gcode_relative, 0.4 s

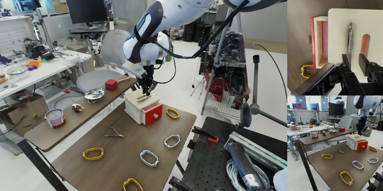R 624 -189 151, -1 0 -100, 95 -30 -1, 26. Camera 272 421 611, 43 -71 -56, -86 -52 0

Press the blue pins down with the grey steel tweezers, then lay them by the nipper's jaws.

G91 G1 X1.4 Y0.9 Z-16.1 A0.4 B-0.2 C-1.5 S26.1
